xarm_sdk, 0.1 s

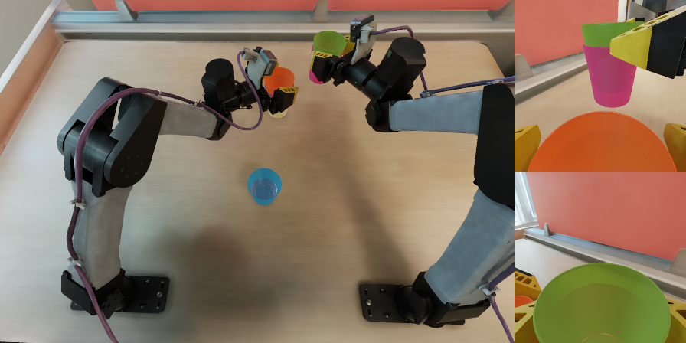R 553 -147 177, 79 62 -1, 62 -79 -1, 73. L 511 -44 125, 50 -87 -1, -87 -50 1, 92. Camera 54 4 553, 41 3 -91, 3 -100 -2
right.set_servo_cartesian([553.0, -146.5, 176.7, -134.4, -89.2, -7.7])
right.set_gripper_position(668)
left.set_servo_cartesian([511.1, -44.2, 124.8, 122.1, -89.2, -2.4])
left.set_gripper_position(844)

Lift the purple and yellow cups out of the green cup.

right.set_servo_cartesian([553.0, -146.5, 176.7, -139.4, -89.2, -2.6])
right.set_gripper_position(628)
left.set_servo_cartesian([507.1, -37.0, 93.6, 132.6, -88.6, -12.9])
left.set_gripper_position(850)
